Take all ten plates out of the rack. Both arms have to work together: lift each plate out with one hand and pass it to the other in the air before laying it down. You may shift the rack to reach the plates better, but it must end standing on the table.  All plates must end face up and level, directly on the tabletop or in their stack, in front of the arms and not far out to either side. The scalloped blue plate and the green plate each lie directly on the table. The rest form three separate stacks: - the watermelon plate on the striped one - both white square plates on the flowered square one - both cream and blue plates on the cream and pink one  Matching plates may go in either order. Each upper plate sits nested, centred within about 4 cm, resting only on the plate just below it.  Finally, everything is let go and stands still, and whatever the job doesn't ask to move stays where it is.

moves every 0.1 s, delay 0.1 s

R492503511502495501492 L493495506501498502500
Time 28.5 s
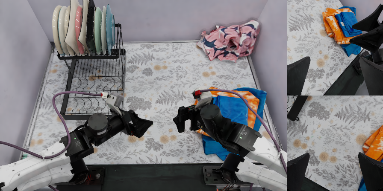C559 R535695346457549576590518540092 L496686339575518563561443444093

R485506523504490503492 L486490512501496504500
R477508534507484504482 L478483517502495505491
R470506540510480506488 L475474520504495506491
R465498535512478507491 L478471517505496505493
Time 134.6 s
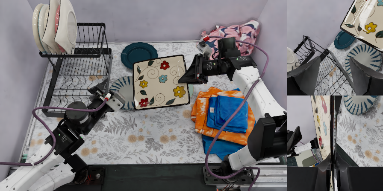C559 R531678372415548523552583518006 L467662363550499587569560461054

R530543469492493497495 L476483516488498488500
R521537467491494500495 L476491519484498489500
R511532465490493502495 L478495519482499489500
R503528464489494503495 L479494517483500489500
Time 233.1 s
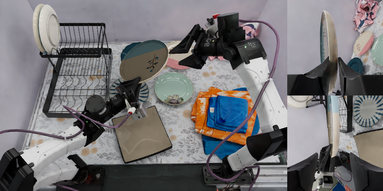C559 R524648380429551548555583492059 L494665367580486558538586467013

R494506503
R488512506499499501500
R481518511499499501496
R479523515
R484522516
R486523520498502499493
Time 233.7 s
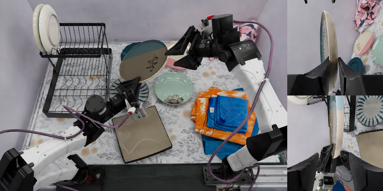C559 R519649379427550547554584494056 L494665367580486558539586467013

R488524521497503499494
R488525521497503498495
R489525519497503498500
R491523516497502498500
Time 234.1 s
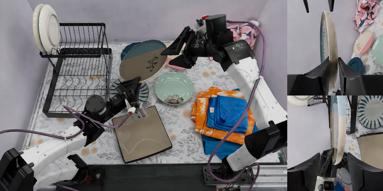C559 R516651382427549547553584494050 L494665367580487558538586467013

R492522515497502498489
R492523515497502498489
R491523516497502498492
R491522514497502499500
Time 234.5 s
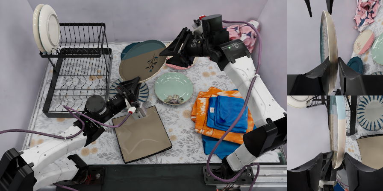C559 R514653383427550547554584494040 L494665367579487559539586467013

R493520513498502499481
R495519512498502499481
R495517511498501499473 L502499499
R494513510499500500485 L503500498
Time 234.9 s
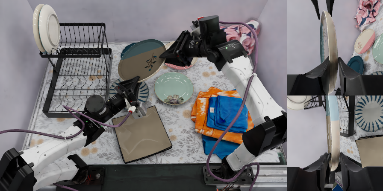C559 R514655385429551548555583492020 L493665368578486561540586468013

R494512509499500501482 L503501497
R494511508499499501486 L504502497499503500490
R494511508499499500487 L504502497499503500490
R495509507500499500487 L504500496499503500490
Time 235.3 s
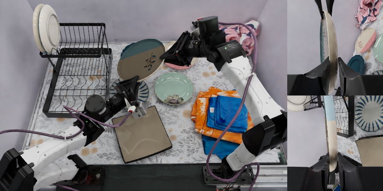C559 R513656385429552548554583490014 L493665368578487561539586468013

R496506505 L505498495500504499490
R498502502 L506496494501504498490
R499498500 L506494494501504498490
R499497500 L505494494501504498490
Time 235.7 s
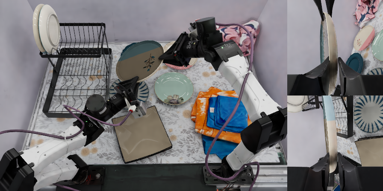C559 R513659387429553547554583489014 L492667369578489562538586467013

R499497500 L505494495501504498490
R499497500 L505494495501504498490
R498496500 L506495495501504498514
R498495500 L506496495502504498500
R497494500 L507499495501503498517
R500490500 L496515507496495501505
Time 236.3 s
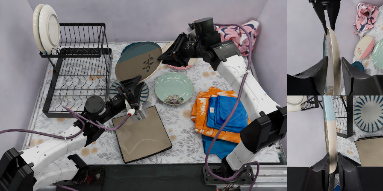C559 R511660387429553546555583490014 L497662364583482552539587469026

R504484500503501502490 L489527516492489504521
R504476499503502503490 L487545520487487508518
R503471498503501505490 L477558515483487511524
R502469497503501505490 L466565509481486512512
